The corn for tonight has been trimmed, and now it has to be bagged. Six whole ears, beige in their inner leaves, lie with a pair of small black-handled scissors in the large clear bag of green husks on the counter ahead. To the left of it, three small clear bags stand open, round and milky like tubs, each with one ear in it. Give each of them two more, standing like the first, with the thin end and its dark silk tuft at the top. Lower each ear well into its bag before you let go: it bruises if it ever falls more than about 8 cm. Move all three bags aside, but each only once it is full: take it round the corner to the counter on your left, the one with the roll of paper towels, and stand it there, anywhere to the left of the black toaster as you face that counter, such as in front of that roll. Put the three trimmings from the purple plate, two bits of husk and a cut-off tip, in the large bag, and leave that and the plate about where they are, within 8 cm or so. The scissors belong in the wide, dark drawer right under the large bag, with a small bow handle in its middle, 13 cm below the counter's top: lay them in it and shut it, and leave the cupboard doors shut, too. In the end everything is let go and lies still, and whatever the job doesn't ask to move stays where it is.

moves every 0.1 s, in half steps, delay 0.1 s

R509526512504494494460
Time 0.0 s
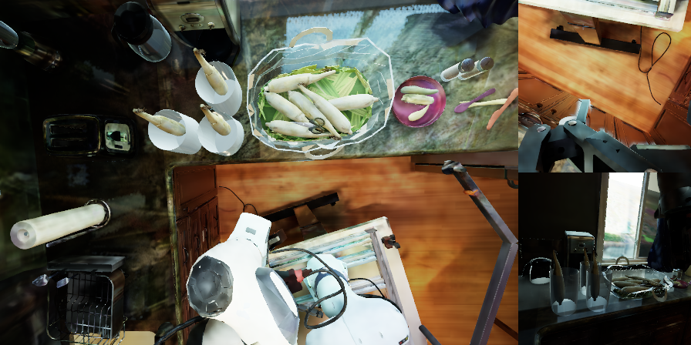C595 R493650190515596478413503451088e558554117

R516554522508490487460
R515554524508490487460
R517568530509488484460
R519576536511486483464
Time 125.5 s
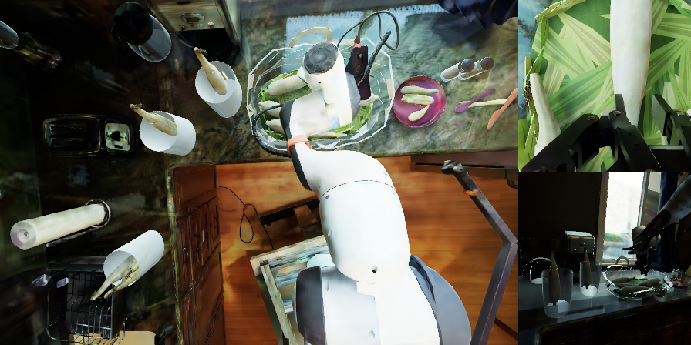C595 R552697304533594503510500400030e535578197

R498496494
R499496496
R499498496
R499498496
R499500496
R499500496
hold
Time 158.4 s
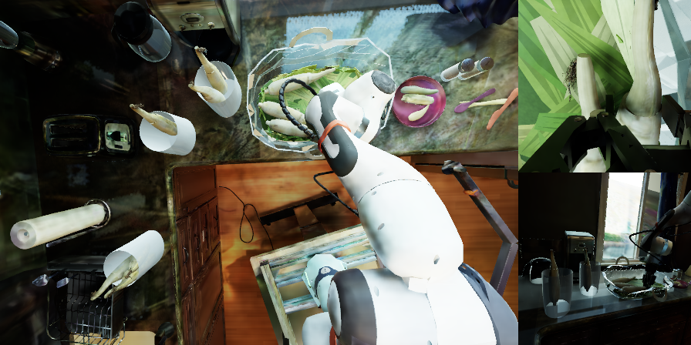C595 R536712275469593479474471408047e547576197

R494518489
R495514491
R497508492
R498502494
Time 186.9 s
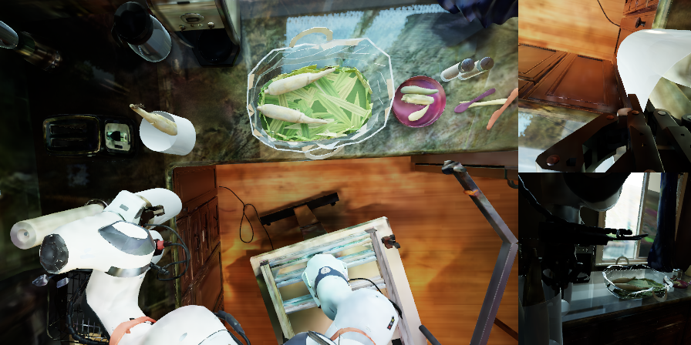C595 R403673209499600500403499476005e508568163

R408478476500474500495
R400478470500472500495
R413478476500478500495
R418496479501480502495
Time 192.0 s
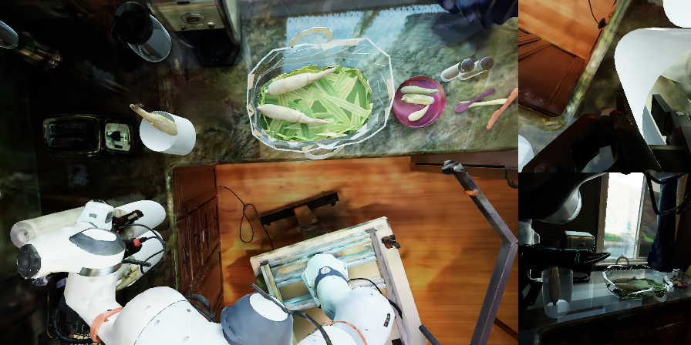C595 R378682199498600499413498451030e490585165

R537394521501496502500
R557406533503492503500
R574430541504490505500
R587452545504488505500
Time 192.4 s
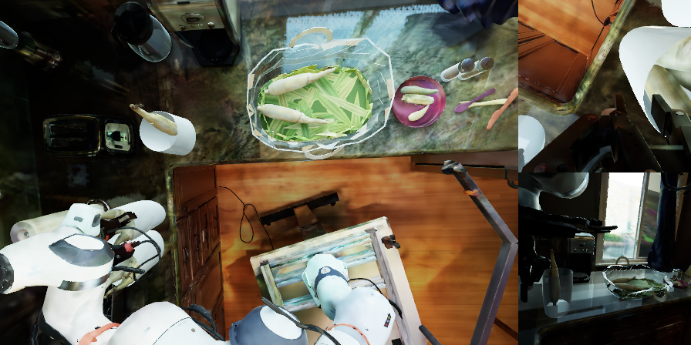C595 R381669201497600500414497449030e495579164

R569476532503492503500
R568490535504492505500
R567502538505490509500
R574506546506488511500
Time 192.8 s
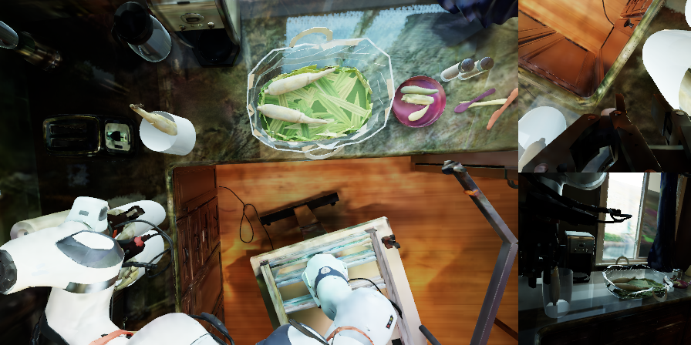C595 R393662207497600501417498444030e504570163

R559506538505490509500
R563504539505490509500
R564504541506490511500
R571506544507488512500
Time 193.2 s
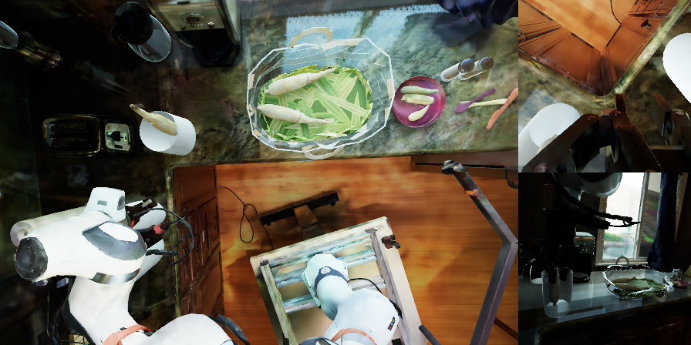C595 R404663213495600502420497440030e511566162

R558504536506490511500
R561504540506490511500
R562502541506490511500
R570504547508488510500
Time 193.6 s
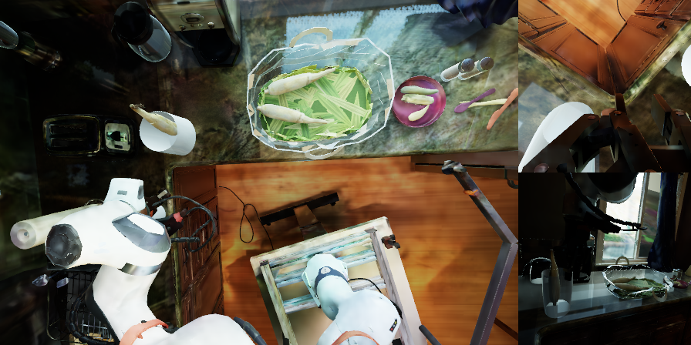C595 R414664219493600503424496436030e518562161

R554502538508490510500
R557502539508490510500
R557502541508490510500
R566502548509488512500
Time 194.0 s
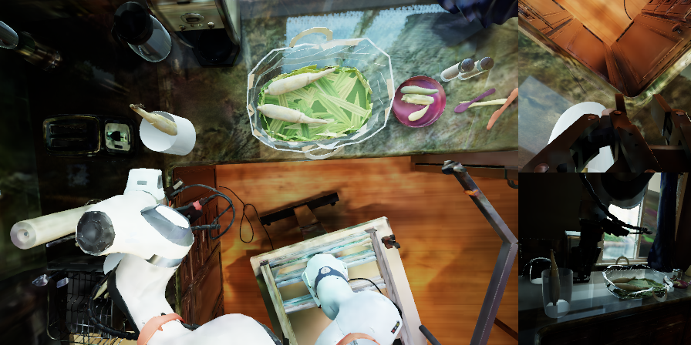C595 R424665225490599504427496432030e524559160

R553502540508490510500
R555502542508490510500
R558504543508490510500
R565504551509488512500
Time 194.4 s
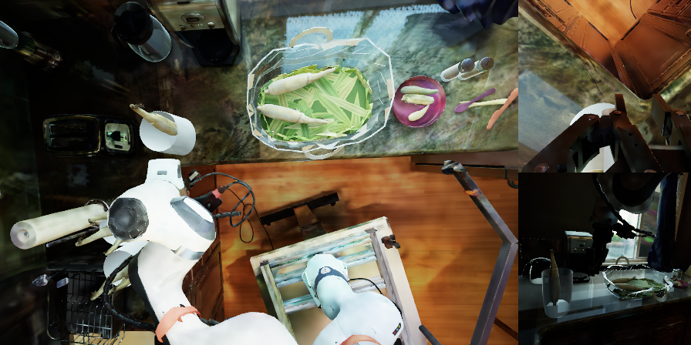C595 R435666231488599505430495428030e529557159

R552504543510490509500
R554504544510490509500
R555506546510488509500
R563508552510488509500
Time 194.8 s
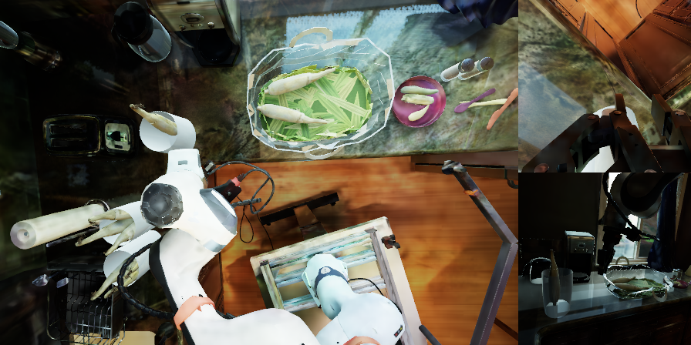C595 R445667237485599505434494425030e533556158

R550504546510490509500
R553506547510490509500
R556508548512488509500
R565510555512488509500
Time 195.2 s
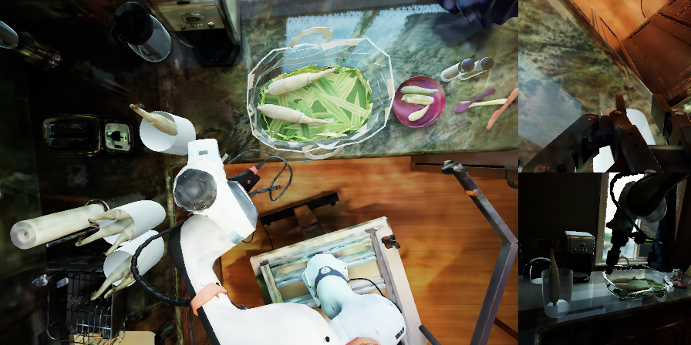C595 R454669242482598505438493422030e535555157

R551508547511490507500
R552510549511490507500
R554510551511490507500
R563514556512488509500
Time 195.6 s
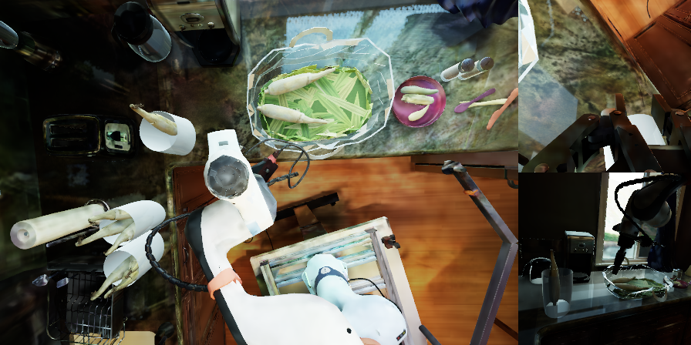C595 R465672248479597506443493418030e538554158

R550510550511490507500
R553512553511490507500
R556516554513490506500
R562520560513488506500
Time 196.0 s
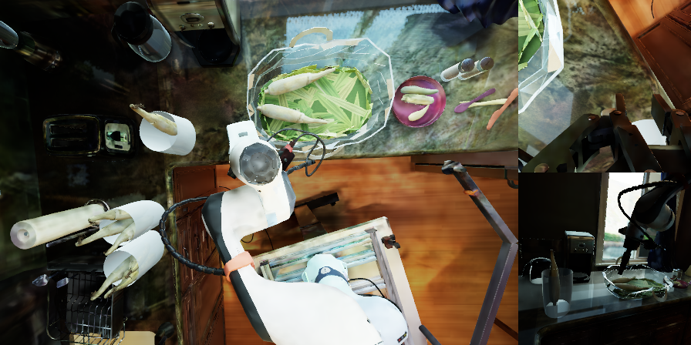C595 R474674254475597507447492415030e539555159

R551518554512490504500
R553524558512490504500
R554528561512490504500
R563534569512488504500
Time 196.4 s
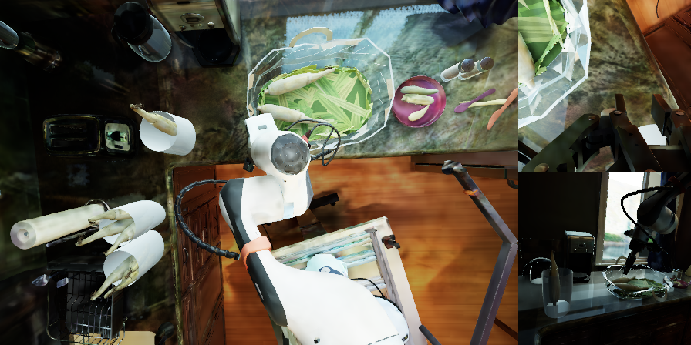C595 R484676258471596507452492413030e541555160

R552530562510492503500
R555532565511492500500
R555534569511490502500
R561536576511488502500
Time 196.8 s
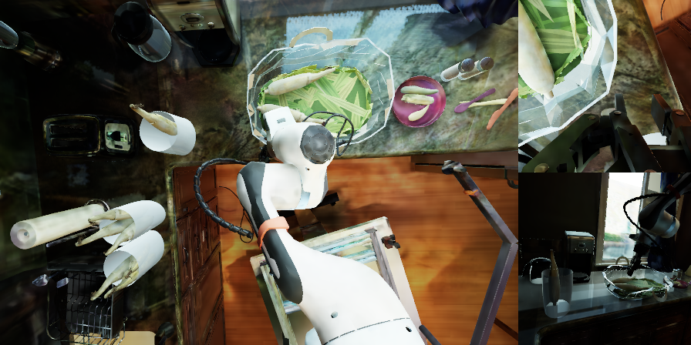C595 R493680263469595508457493410030e541556163

R549530572511492502500
R554532574509492501500
R556534573509490501500
R564538577510488503500
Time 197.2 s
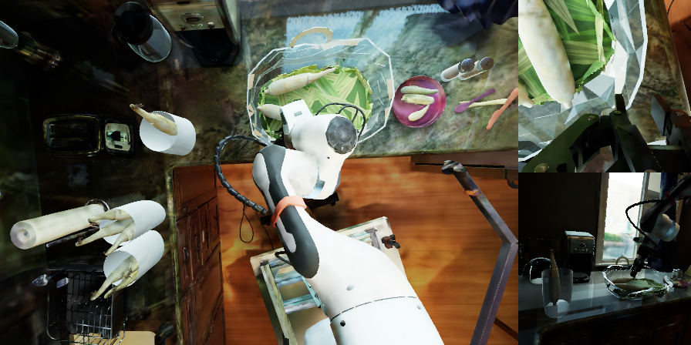C595 R503684269466594509461495408030e542557168

R550532567507490502500
R554534568505488502500
R557534569505488502500
R562536571506488504500
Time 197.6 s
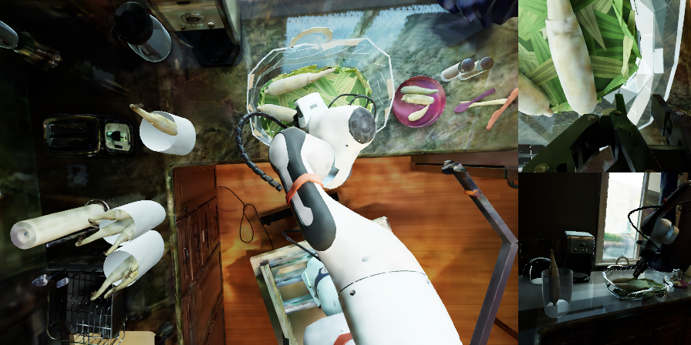C595 R512688275464593510465497406030e542560173

R553532564505490502500
R547530560503490503500
R537528557503490503500
R532526554503492503500
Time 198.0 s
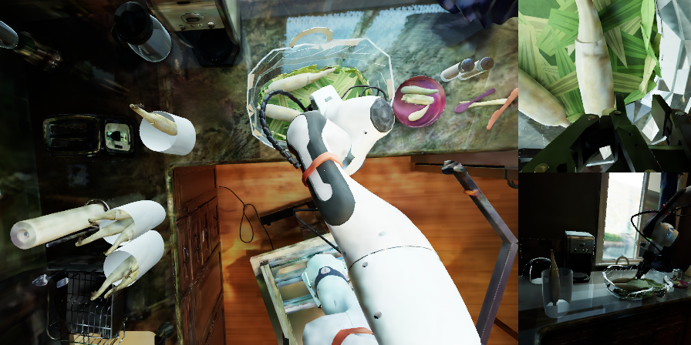C595 R521692280462592510470498405030e544562179

R530524549503492501500
R526522544503494501500
R521518541503494501500
R518516538
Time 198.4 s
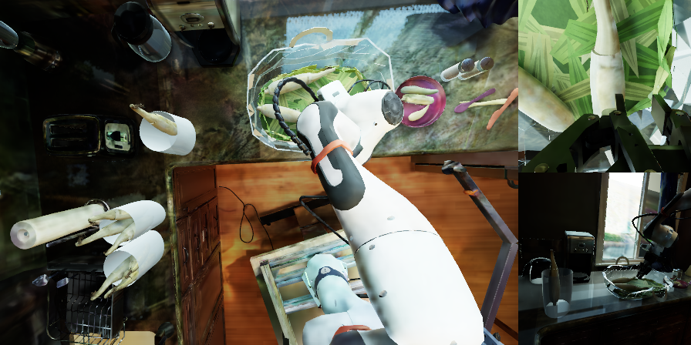C595 R525694284461591510473499404030e545564183

R517516536
R517516536503496501500
R519518534
R513516531
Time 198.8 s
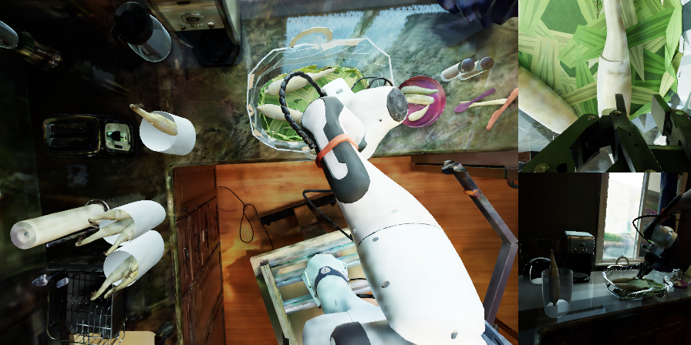C595 R527695285460591510474499404030e545566184

R510514528
R505512526
R503510525
R503508525
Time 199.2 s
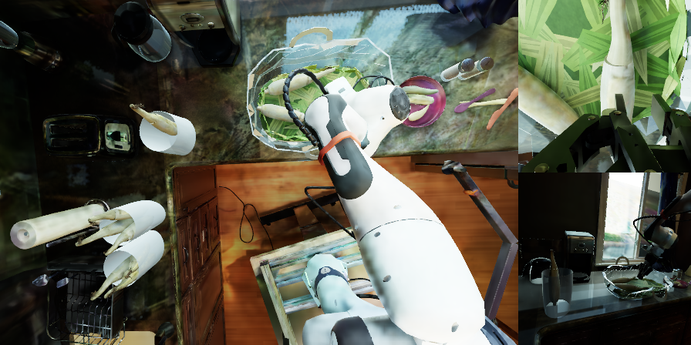C595 R528696287460591510474499403030e546566186

R503508520
R501508515
R501506508
R499502503
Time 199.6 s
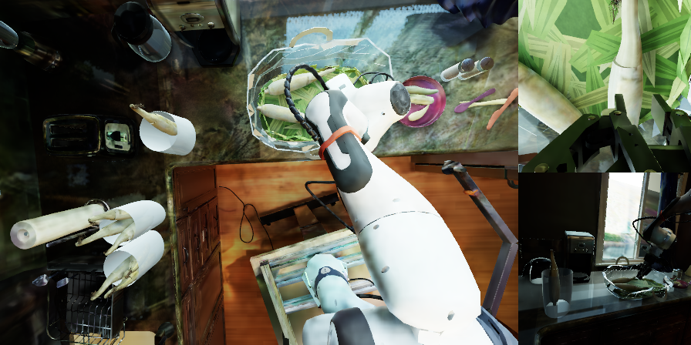C595 R529697289460591510475500403030e546568187

hold
R497496497
R499496496
R501496496
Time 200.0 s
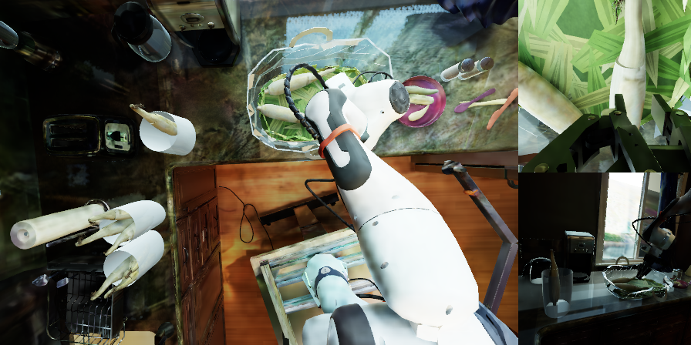C595 R529697290460591510475500403030e546568188

R501496497
R501496497
R501496496
R501496496
R501496496
R501496496
R501496496
R501498496
R501500496
R501500496
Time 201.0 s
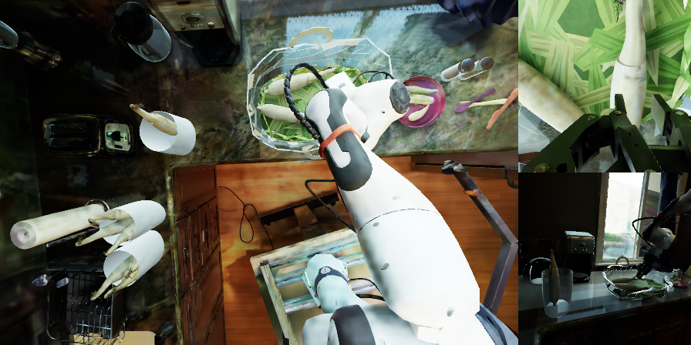C595 R529697290459591510475500403030e546568188

R501502496
R501500496
hold
hold
hold
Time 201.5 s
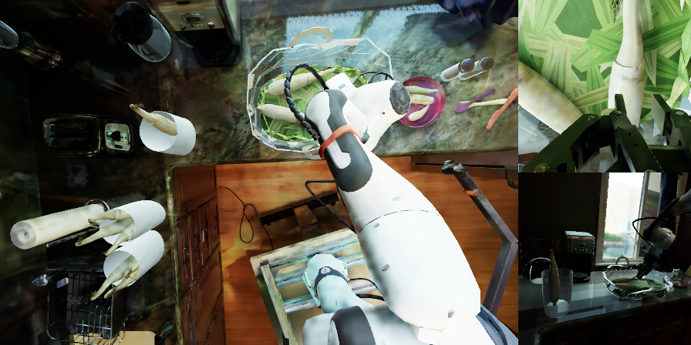C595 R529697289459591510475500403030e546568188

hold
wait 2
R494524502499498498536
R489546504499498498536
R481572507499498498533
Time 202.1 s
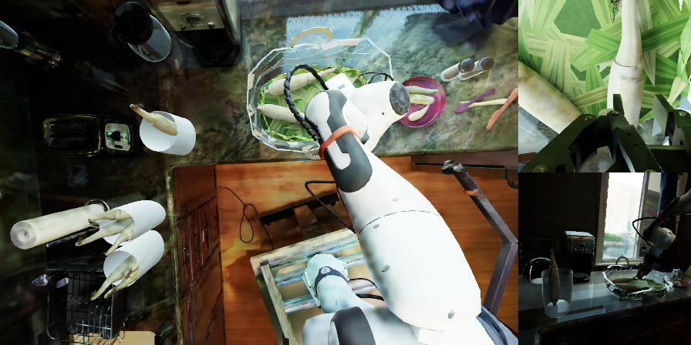C595 R529697289459591510475500403033e546568188

R481586513501498496524
R484590521502500495514
R491570527505500496505
R490558531506502498500
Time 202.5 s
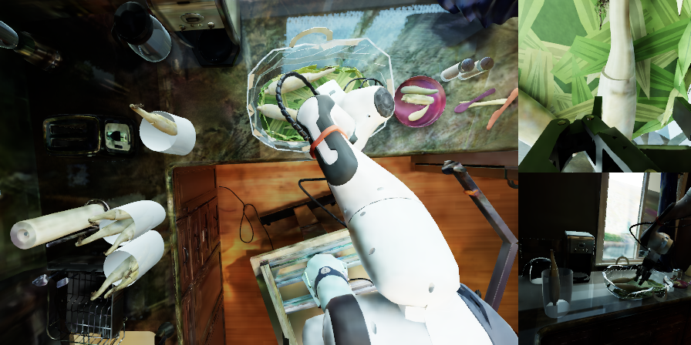C595 R526705286460592507477497403067e544571191

R491548535506502500500
R491544533506502500500
R493544532506500500500
R494542532506500498500
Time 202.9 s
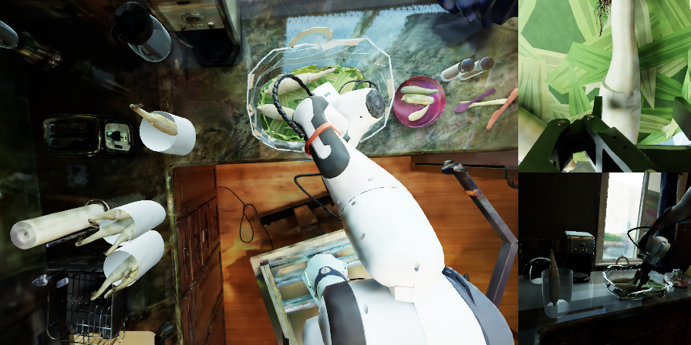C595 R524711287461592506477497403066e544574194

R494540532506502498500
R494538530508502497500
R494538530508502499500
R495536527506502500500
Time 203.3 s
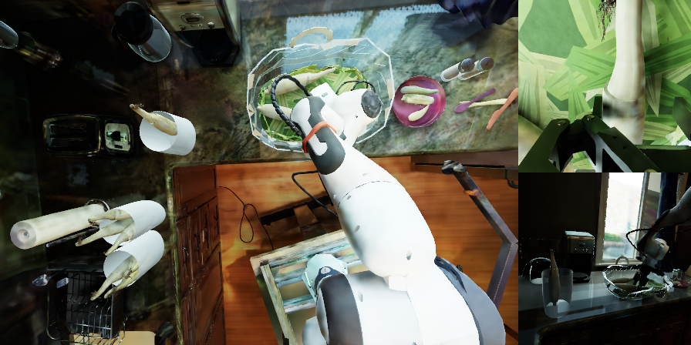C595 R523714287461592506477497403066e543576196

R497530527506502500500
R499524526
R499520526506502498500
R499518526506502498500
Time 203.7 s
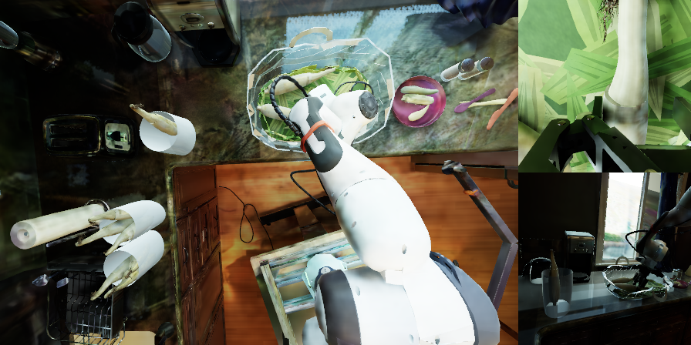C595 R523716287461592506477497403066e543577197

R501518525506502498500
R499518522
R499516515
R499510509
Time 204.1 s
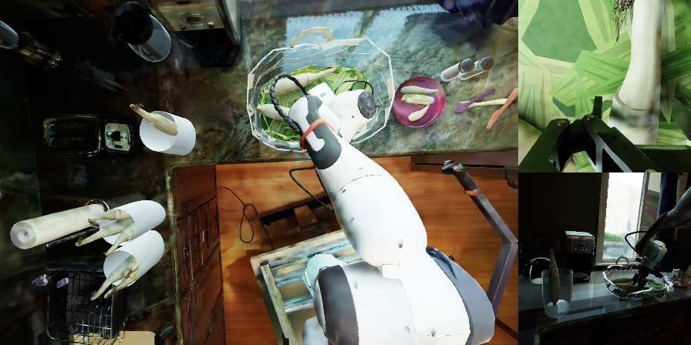C595 R523718290462592508477499403066e542579199

R498502505
hold
R501494497
R503494497
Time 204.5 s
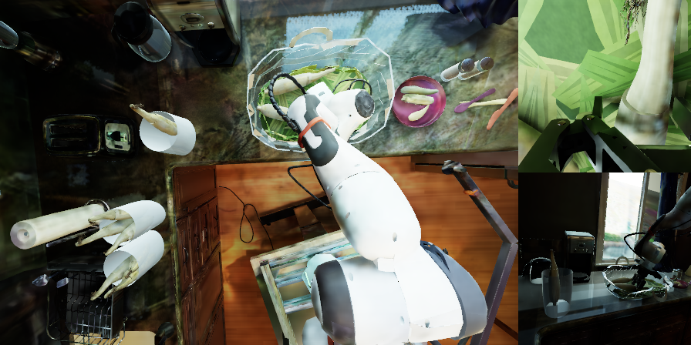C595 R522719291462592509477500403066e542580200

R504496494
R504496494
R502496495
R501496496
R500496494
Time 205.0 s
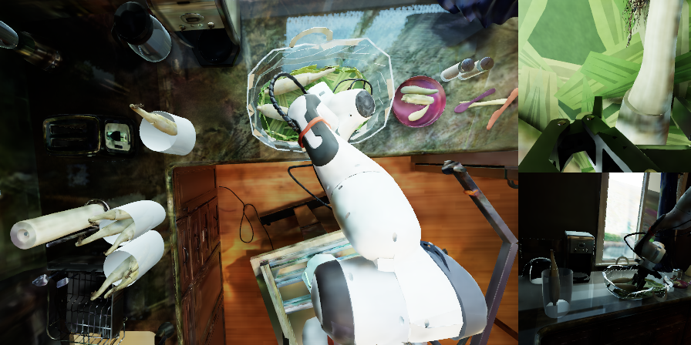C595 R523719291462592509477500403066e542580200

R500496494
R500496494
R500496494
R500496494
R500496494
R499498496
hold
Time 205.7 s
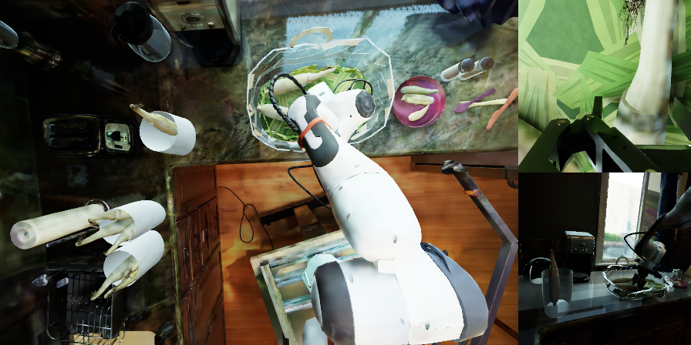C595 R523719291462592509477500403066e542580199

hold
hold
hold
R500500500500500500460
R500500500500500500460
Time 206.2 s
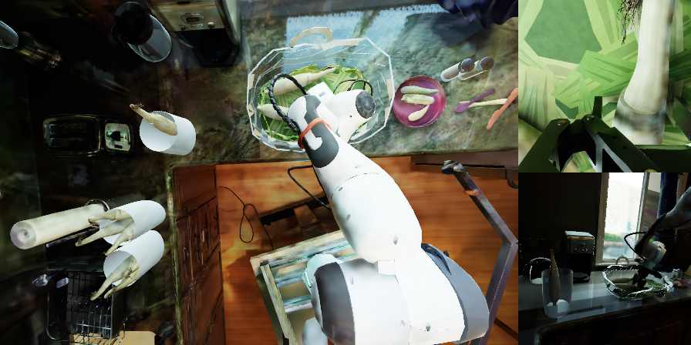C595 R523719291462592509477500403064e542579199

R500500500500500500460
R500500500500500500460
R500500500500500500460
R500500500500500500460
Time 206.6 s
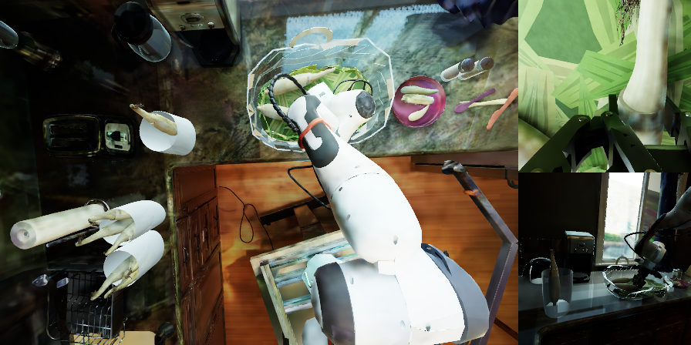C595 R523719291462592509477500403041e542579199

R500500500500500500460
R500500500500500500460
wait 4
R506468500
R513436500
R513390500501496497490
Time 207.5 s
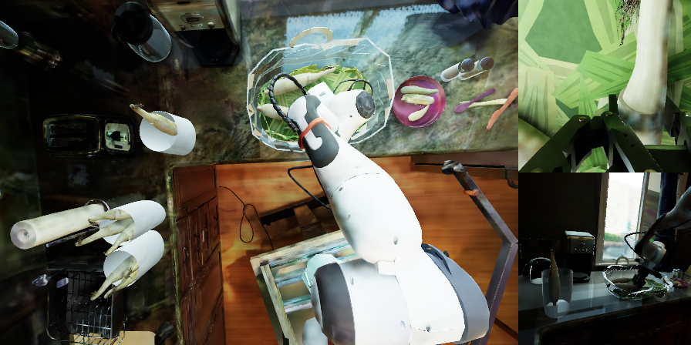C595 R523718291462592509476500403041e542578198

R507352495502494495490
R479338489507486485490
R450340480512480474490
R427354473516476467490
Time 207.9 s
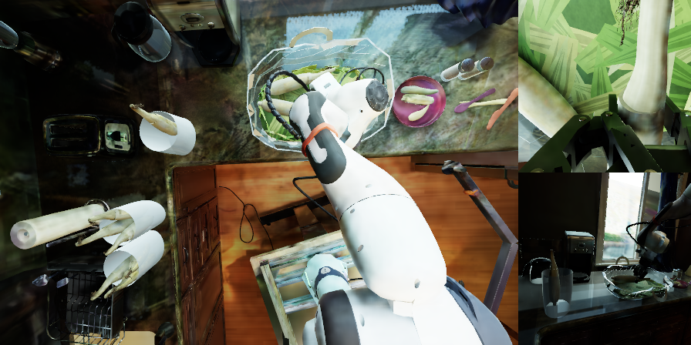C595 R525703293465593511480504402041e542572192

R417366470519474463490
R419374476522474462490
R428378483524474461490
R433378490526476461490
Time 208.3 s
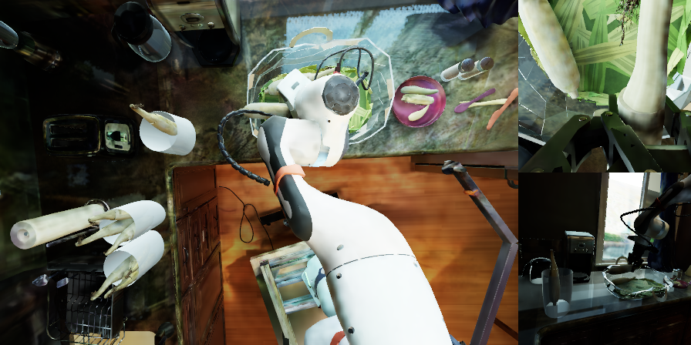C595 R510680289482597515499515401041e538562177

R432376495526476461490
R432376495526474461490
R431374493524474461490
R431372497524474461490
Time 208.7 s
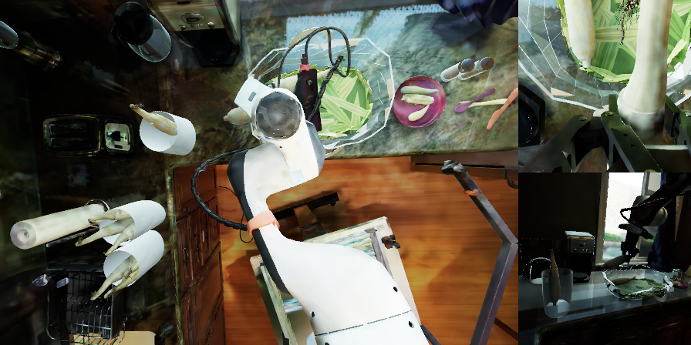C595 R498664287498597526518526405041e538557167

R429372502524476460490
R423378504526476459490
R415384507526476459490
R410396509526476459490
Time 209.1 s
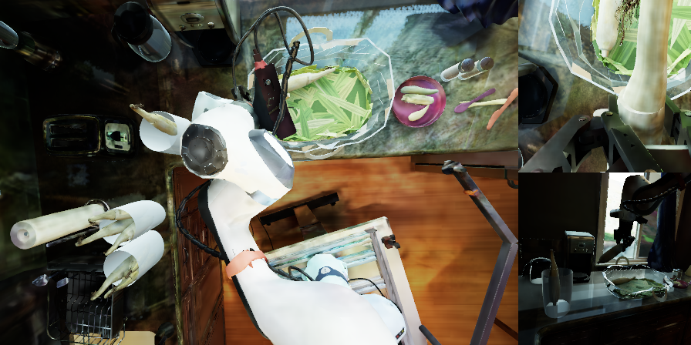C595 R486647284512592538538531413041e537556161

R406404511526476459490
R407420512526478461490
R406434517525478463490
R421452522521484471490
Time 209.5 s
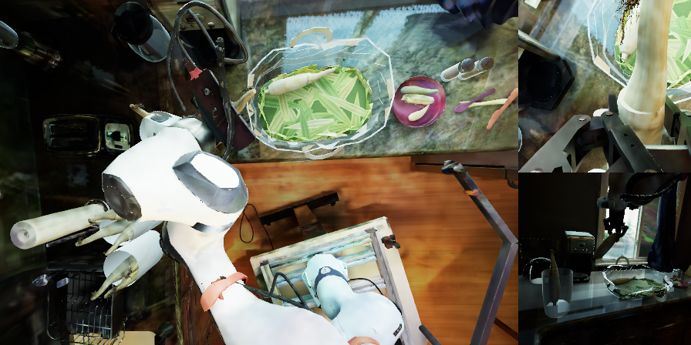C595 R472634281522584550557531423041e534556159

R417462524521484471490
R413464525521484469490
R419466523520486472490
R409472520522486473490
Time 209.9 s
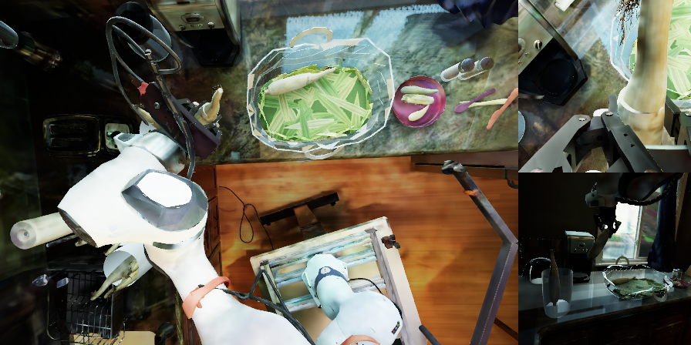C595 R461630280528576559569527433041e529557160

R405474519522484473490
R409478520522486473490
R404484518522486473490
R400488517522486473490
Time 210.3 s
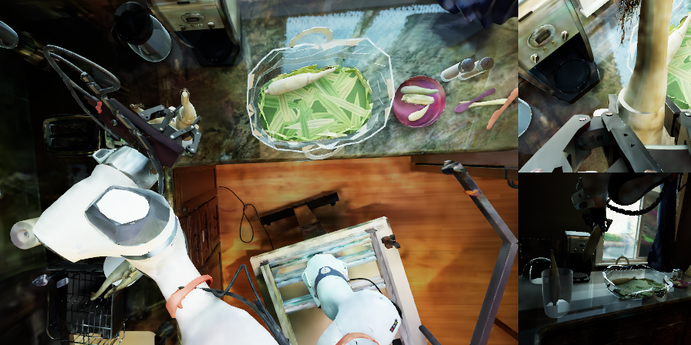C595 R449628278531567568579523442041e522560162

R398490518522486473490
R395494517522484473490
R394496517520484474490
R397498516520484474490
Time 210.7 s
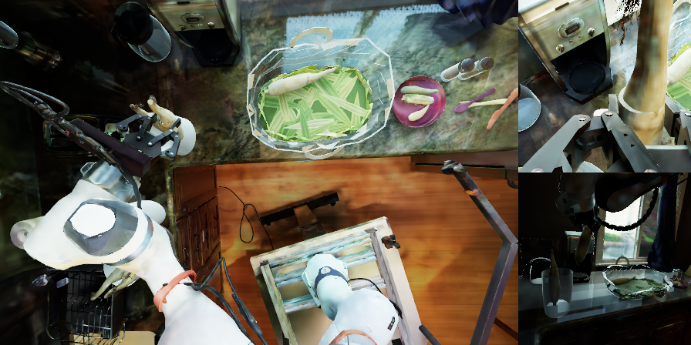C595 R436629277532557576586517452041e513565164

R421494518516488479490
R430492519515490482490
R442490521513492483490
R445488520514494484490
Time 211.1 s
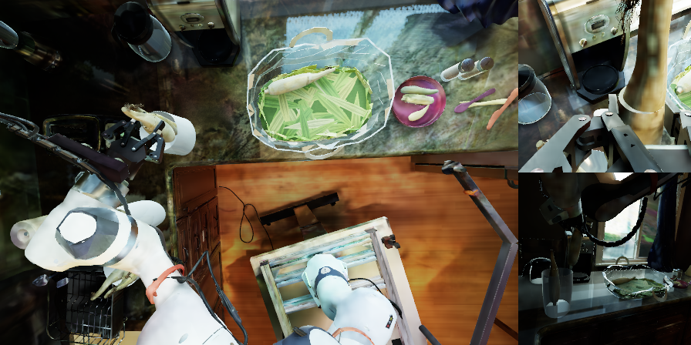C595 R425631276531549581591511459041e506570165

R449488518512494485490
R453490517512494487490
R459488517511496490490
R464488517509496490490
